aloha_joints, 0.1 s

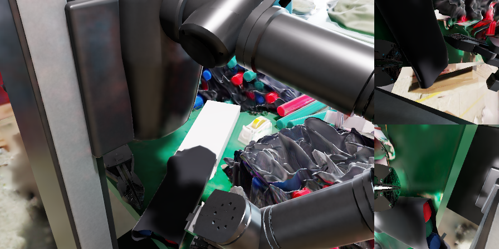R joints -33 -81 139 -126 133 30 31, 10 -174 29, 35 53 -77, -41 83 38, 0. L joints 11 61 -74 -123 -8 3 -12, -41 -12 22, -13 -84 -53, -99 14 1, 0. Camera -402 -561 716, 57 59 -57, 72 -70 0
[0.189, 1.073, -1.300, -2.142, -0.146, 0.053, -0.209, 0.00, -0.584, -1.412, 2.430, -2.201, 2.326, 0.516, 0.532, 0.00]

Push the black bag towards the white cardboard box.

[0.188, 1.071, -1.301, -2.149, -0.145, 0.061, -0.214, 0.00, -0.584, -1.411, 2.430, -2.201, 2.326, 0.516, 0.533, 0.00]
